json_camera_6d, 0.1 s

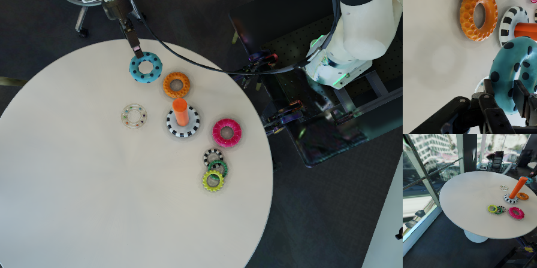R -186 -243 1000, 31 77 56, 32 47 -82, 26. Camera 1066, 0 -20 -98
{"arm": {"position": [-0.186, -0.243, 1.000], "rotation": [0.896, -0.433, 0.098, 0.317, 0.471, -0.823], "gripper": 0.026}}

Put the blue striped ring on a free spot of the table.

{"arm": {"position": [-0.195, -0.258, 1.038], "rotation": [0.959, -0.277, 0.054, 0.197, 0.521, -0.830], "gripper": 0.000}}
